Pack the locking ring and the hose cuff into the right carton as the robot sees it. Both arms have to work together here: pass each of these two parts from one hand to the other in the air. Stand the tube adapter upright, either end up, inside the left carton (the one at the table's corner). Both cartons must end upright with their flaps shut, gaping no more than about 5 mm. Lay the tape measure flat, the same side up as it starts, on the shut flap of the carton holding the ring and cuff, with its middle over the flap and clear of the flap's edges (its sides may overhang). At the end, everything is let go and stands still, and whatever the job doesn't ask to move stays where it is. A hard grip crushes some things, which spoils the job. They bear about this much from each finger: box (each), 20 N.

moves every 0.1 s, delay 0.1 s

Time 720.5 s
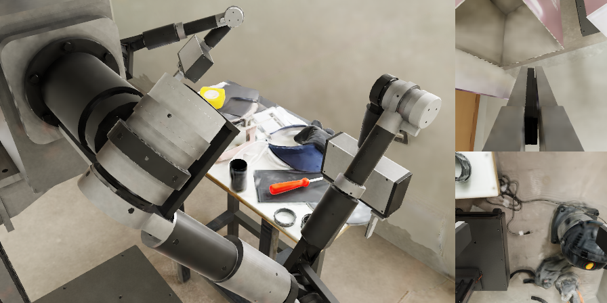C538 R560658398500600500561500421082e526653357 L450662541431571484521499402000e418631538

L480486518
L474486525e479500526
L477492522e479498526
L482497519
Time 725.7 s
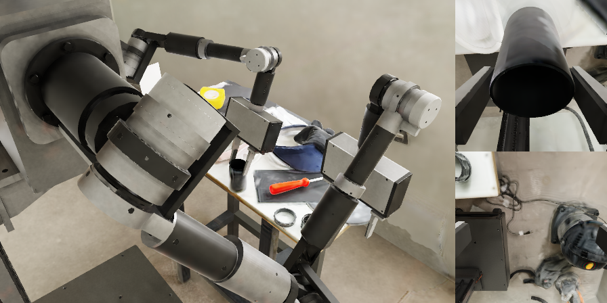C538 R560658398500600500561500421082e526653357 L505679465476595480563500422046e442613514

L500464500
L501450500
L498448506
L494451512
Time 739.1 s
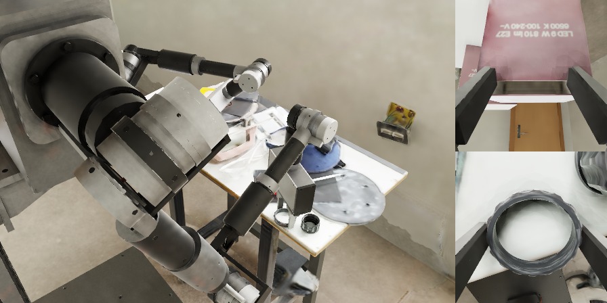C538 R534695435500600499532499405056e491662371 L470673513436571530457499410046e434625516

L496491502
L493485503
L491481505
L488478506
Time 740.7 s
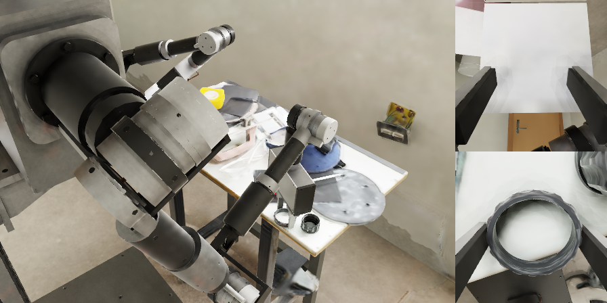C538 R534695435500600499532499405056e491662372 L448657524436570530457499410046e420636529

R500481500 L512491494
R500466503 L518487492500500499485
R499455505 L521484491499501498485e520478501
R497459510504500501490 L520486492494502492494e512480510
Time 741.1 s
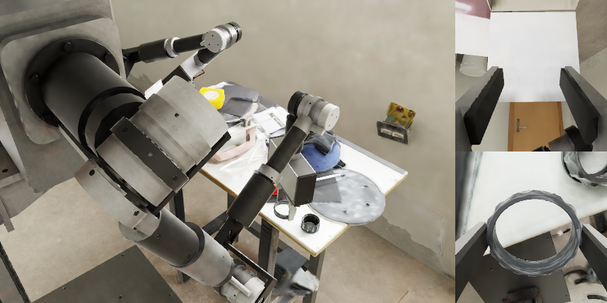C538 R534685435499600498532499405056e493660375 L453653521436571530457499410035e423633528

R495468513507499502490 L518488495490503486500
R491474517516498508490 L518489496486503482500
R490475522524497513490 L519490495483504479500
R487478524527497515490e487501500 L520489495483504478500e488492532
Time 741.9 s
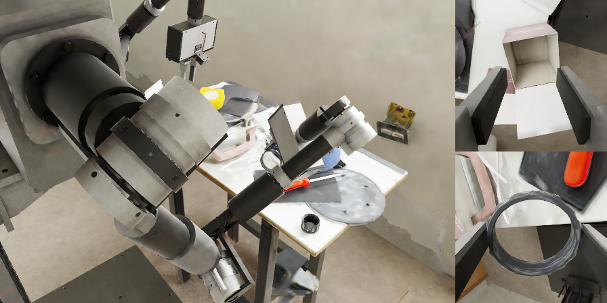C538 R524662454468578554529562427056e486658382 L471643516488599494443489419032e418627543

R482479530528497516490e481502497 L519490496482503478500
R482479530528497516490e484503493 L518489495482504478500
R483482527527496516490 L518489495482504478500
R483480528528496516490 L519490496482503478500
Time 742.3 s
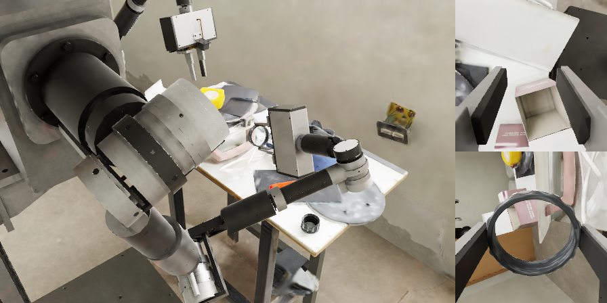C538 R517652467450539577514591462056e478658383 L480638513521592467434488426032e407636545

R483479529529496516490e486498503 L519489496482503478500
R482479530529496516490e492499501 L518489496482504478500
R482481528527496516490 L517490496482504479500
R484482525524496515490 L516491495483503480500
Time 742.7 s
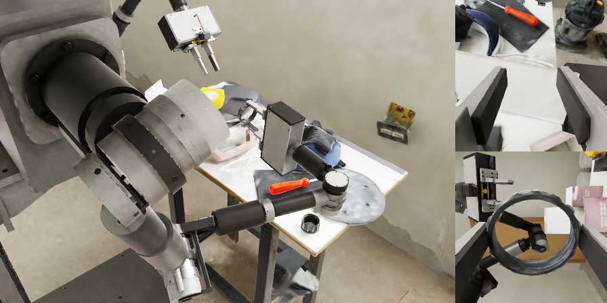C538 R510643480442491581492600505056e472656385 L489632511546568443426494433032e396646539

R486483522522496512490e503495510 L516492495484503481500
R484484524513498507490e502499503 L514495494487502485500
R481487526503499502490 L512498494490501489500e498511476
R483489520 L511502491495501495500
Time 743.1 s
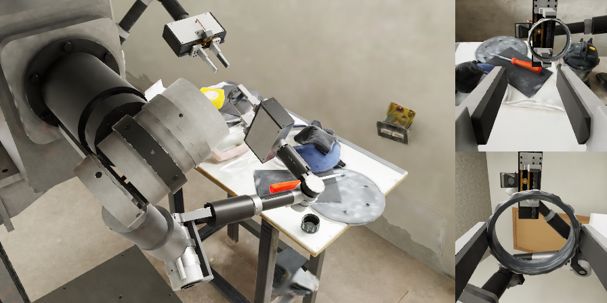C538 R503636490442463573477593529056e472654389 L495629508558541429423500437032e391653530

R487491515 L511504489
R494495508e502504494 L506502493
R498498502e505506491 L501500498
R498502499
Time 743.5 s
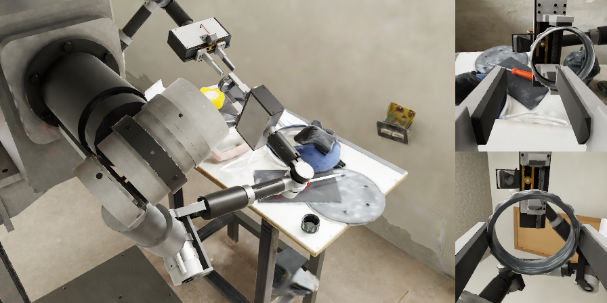C538 R499633495442463572477593530056e470653391 L499630505559537428423500437032e392655525

hold
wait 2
L507503494
L513506487
L513507484
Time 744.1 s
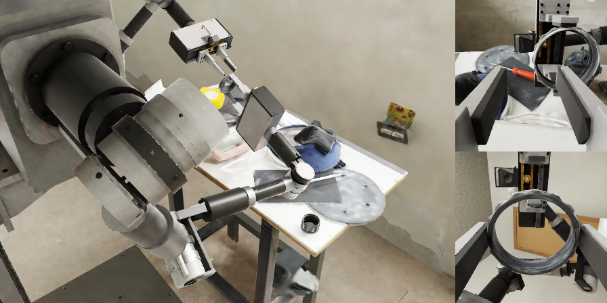C538 R499633495442463572477593529056e471654390 L501631504559537428423500436032e393655524

L511507484
L506504491499501499469e498501502
L501501497499501499469e496500506
L499501500500500500494
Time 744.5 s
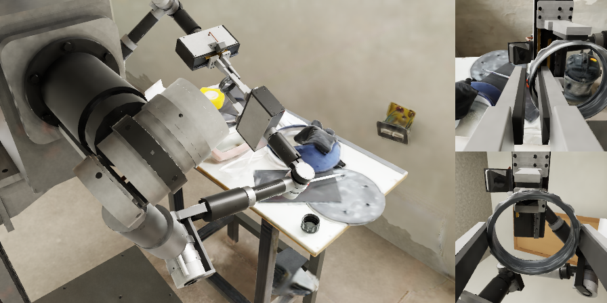C538 R499633495442463572477593529056e471654390 L504632498558536427422501438005e394655522

hold
hold
hold
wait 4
R500500500500500500518
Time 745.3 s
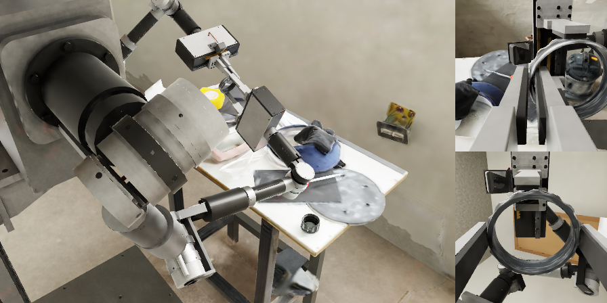C538 R499633495442463572476593528056e471654390 L504632498558536427422501438004e393655523

R500500500500500500518
R500500500499500501510
hold
hold
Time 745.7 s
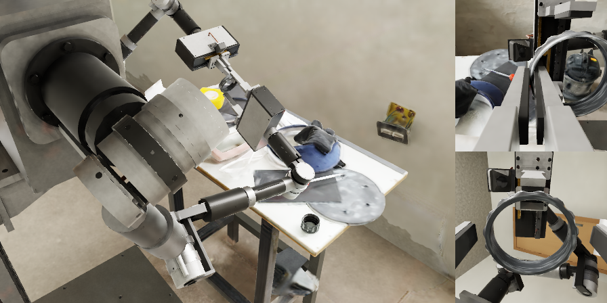C538 R499633495442463573478593530074e470654390 L504633499558536427422499437003e393655523

hold
hold
hold
R505504494 L495497506
R511507488 L489494513
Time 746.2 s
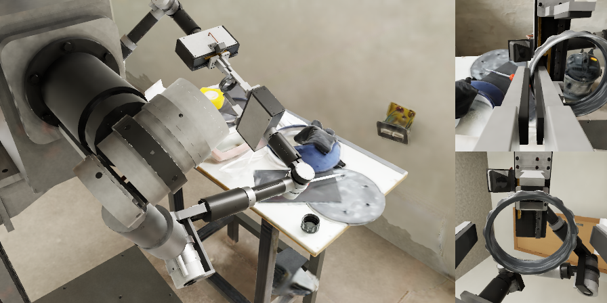C538 R499633495442463572477593529074e471655389 L504633499558536427422500437003e393655523

R517512480499500499508e518512480 L484500515505497506499
R521515475497500497508e522515473 L482507513509495512499
R522519473487500490500 L475512513514493517499
R522518473480500484500 L469517515518491522499
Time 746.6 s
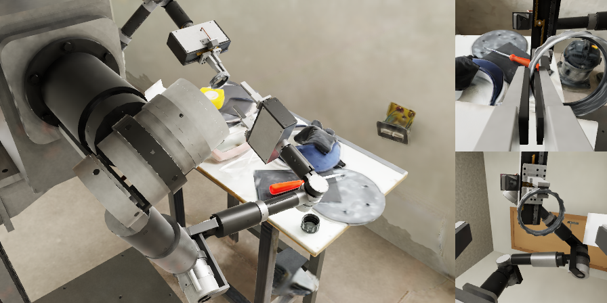C538 R506638486441469574481595524081e478658381 L496635505556550435426495433003e391654529

R525518470478500481500 L467518515520491523499
R527519468476500480500 L467518515520491523499
R528519467475501479500 L467518515520491523499
R528519467476501478500 L467517515520490523499
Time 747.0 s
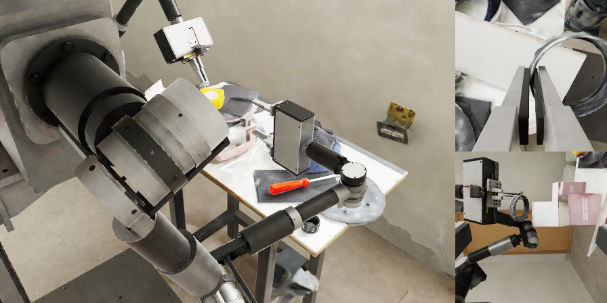C538 R517646473438513577507599490081e492662370 L481644512538584461439491421003e395648537

R528519467476500479500 L468516512519490522499e524495485
R529518467475500479500 L469517511518491521499e518494493
R529517467475500479500 L477516509515492519499
R529517467476500479500 L483515509513494516499
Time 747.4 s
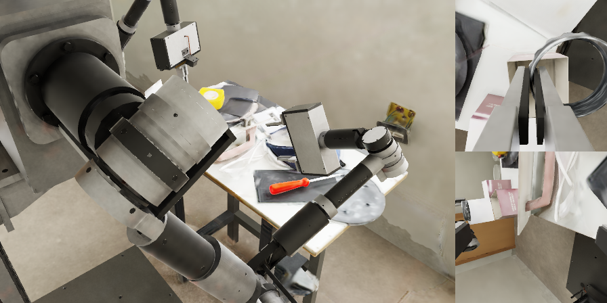C538 R528655459449558564536582455081e510659362 L468652518510599490453496412003e404646534

R529517468476500479500 L486522509507497508499
R529517468475500479500 L487529509
R528517467475500479500 L489526508
R528516467476500480500 L493520505
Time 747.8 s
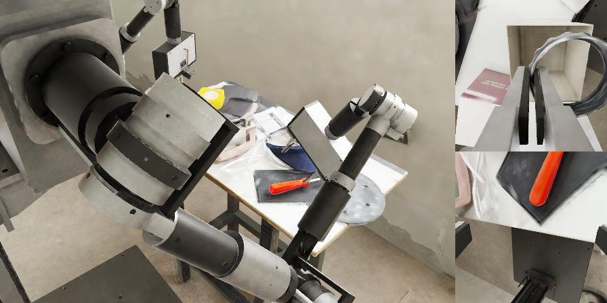C538 R540663445472589535556545430081e526653360 L462661522500600499458499409003e401646536

R525515472478500482500 L497511503
R521515477480500483500 L498504501
R514519484486499488500
R510522489492499494500
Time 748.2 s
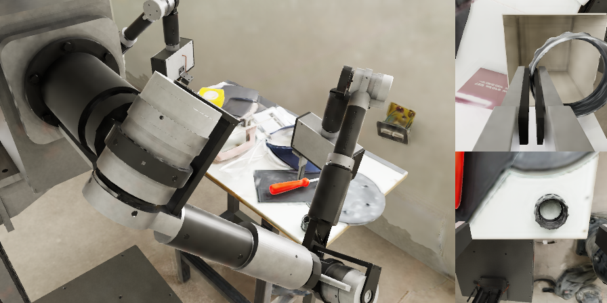C538 R549670433497600505562506422082e534648360 L461665523499600499458499409003e397648537

R506522493497500498500
R502519496
R499511498
R499503499 Le502501495
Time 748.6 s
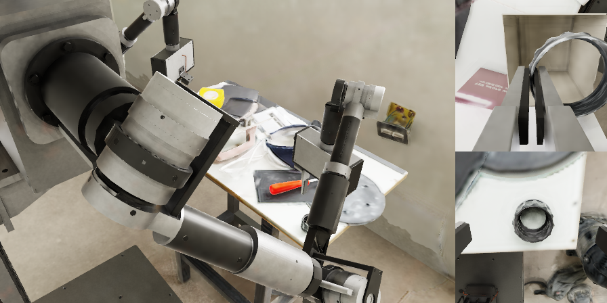C538 R552678431500600501562501422082e534649357 L461665523499600499458499409003e397648536

Le502501495
hold
hold
hold
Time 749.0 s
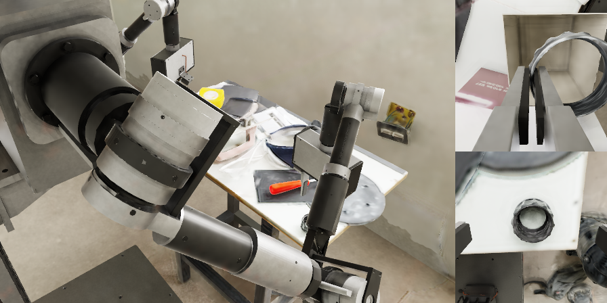C538 R552678431500600501562500422082e534649356 L461665523500600500457500410003e397649536

hold
R497509497500500500483 L499506500
R494518494499500500483 L498513501500499500499
R493526493499500500494 L497523501
R494530495 L497530501
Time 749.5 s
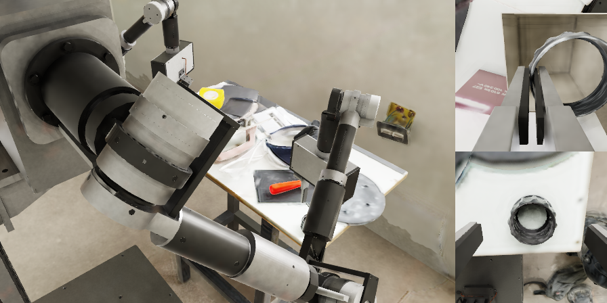C538 R550683430500600500562500422066e532651354 L461668523500600499458500409003e394650536

R496526496 L497533500
R499521498 L498533500
R500511499499500500460 L498532500
R499503499499500500460 L498531500
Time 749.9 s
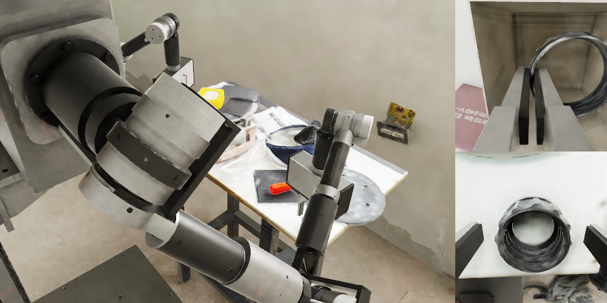C538 R549693429500600500562500422055e528654350 L461682523500600499458500409003e386653536

R500500500500500500460 L498524500
R500500500500500500460 L498517500e492506493
R500500500500500500460 L499508500500499500514e497504494
L499502499500499500508
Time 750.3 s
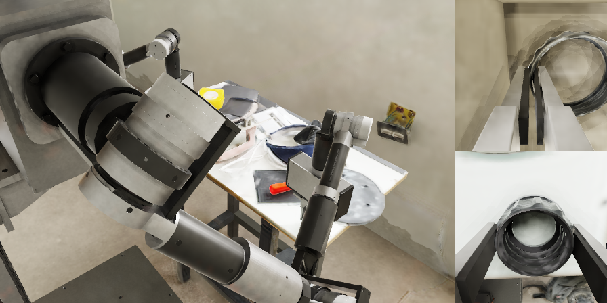C538 R549693428500600500562499422044e528654350 L460691523499600500458500409007e382655535

hold
hold
hold
hold
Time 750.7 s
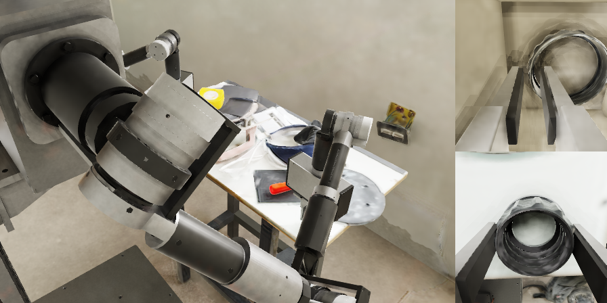C538 R549693428500600500562499422044e528653350 L460691523499600500459500409010e382656534

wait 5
R500490500 L500492500
R500481500 L500485500
R499467503 L501475500
R498455505 L501466500
R495459510504500502490 L502465500
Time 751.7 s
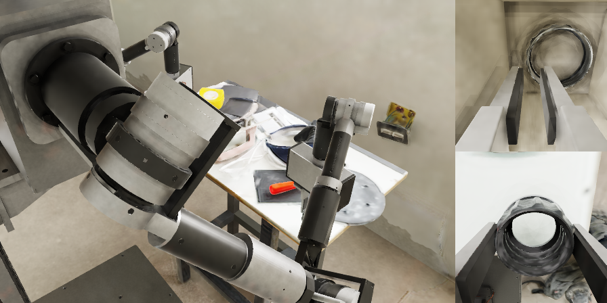C538 R548683428500600498563499422044e530652353 L459684523499600500459499409010e385654534

R492468514507500504490 L502468500
R487474519514500511490 L504471498496501499500
R484475524521500517490 L505473496493503498500
R479478528524500519490 L506473495489504497540
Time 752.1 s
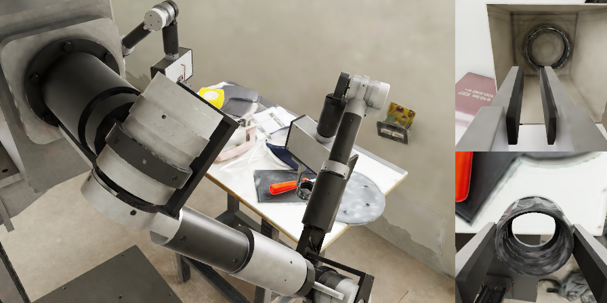C538 R544669435488598515562519424044e530651359 L460671522499600496458496409010e393652534

R475480532525500520490 L507473493486505497540
R473481533525500521490 L510472492484506495532e517496489
R474481534525501521490e461516510 L513470491483506493516e517495489
R474481534525501521490e458514513 L517472490485505487500
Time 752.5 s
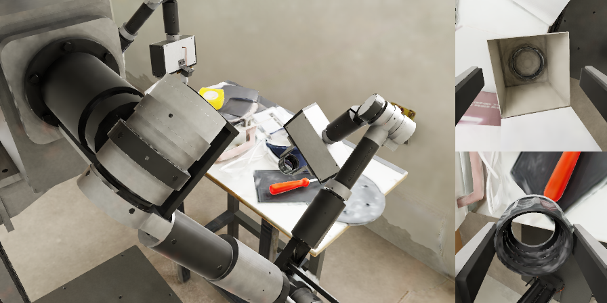C538 R534660449461578549550562440044e519657359 L463659519504596474449480416065e398650531

R473481534525500521490 L521474491488504480500
R473481533524500521490 L522475489487504478500
R473480533524500521490 L524475488487505478500
R473480533525500521490 L525475488487505477500
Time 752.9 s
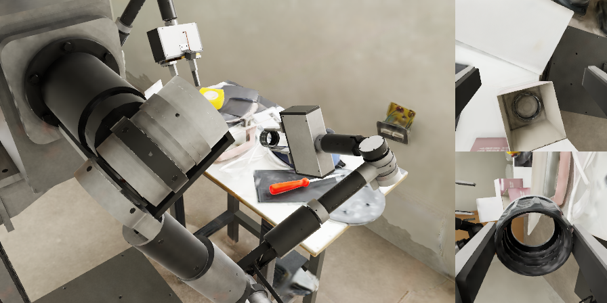C538 R522652464443540572526592469044e501661365 L473647514528585455437481425067e398651528

R474480533525500521490 L525475488486504477500
R474480533525499521490 L523476489487504479500e489508491
R474479534525499521490 L522477489488504480500e489507493
R476482530522500519490 L519482491489504482500
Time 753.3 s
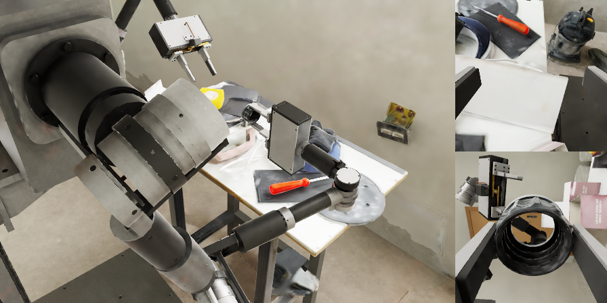C538 R512643478437492577496600507044e485661375 L484635509550560437427490433067e396654522

R479484526519500517490 L518484491490503484500
R480485526511500510490 L515489491493502488500
R478485527503500504490e493497507 L512494491495502491500e491504501
R482487521e499501499 L511500490497501496500e490503507
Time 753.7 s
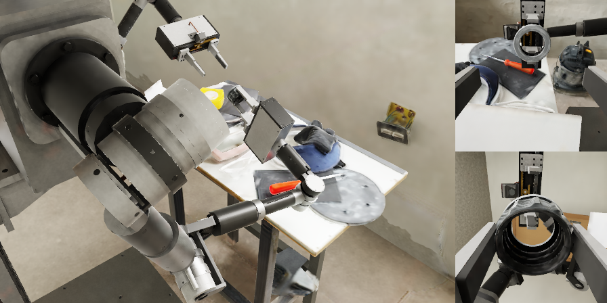C538 R503636490442463573477593529044e475657384 L491628505558539429423499436067e394656517

R486493514 L508506490
R494497507 L505503493
R498499502 L501500498
hold
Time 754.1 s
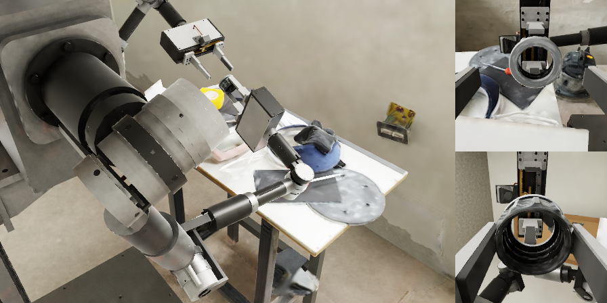C538 R499633495442463573477593529044e474657384 L494629502559537428423499437067e392657518

hold
L503503494
L506505489
L508507485e495502502
L510508483500501499500e494502505
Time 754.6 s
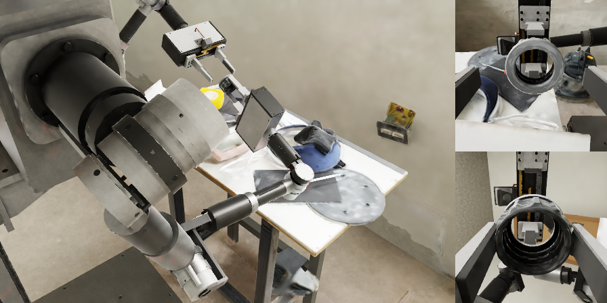C538 R499633495442463573477593529044e474657384 L496630499559537428423499436067e392657517

L508509486
L507506490
L504502495500500500460
L501500498500500500460e497499507
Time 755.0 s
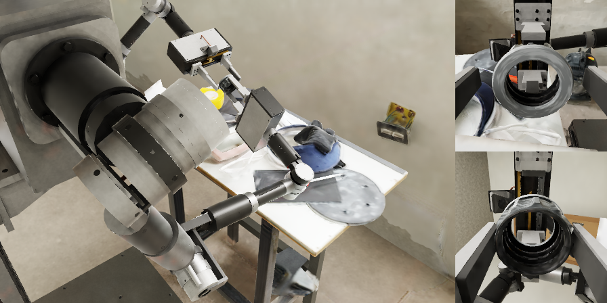C538 R499633495442463573477593529044e474657384 L499633494559537428422500437056e391658517

L500500500500500500460e497499508
L500501500500500500460
L500501500500500500460
hold
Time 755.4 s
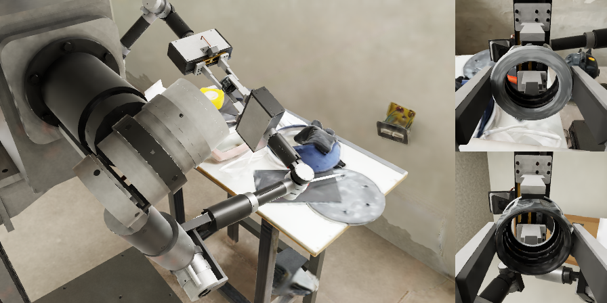C538 R499633495442463573477593529044e474657384 L500633494559537428423500437045e390658518

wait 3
R500500500500500500518
R500499500500500500518
R500500500500500500511
hold
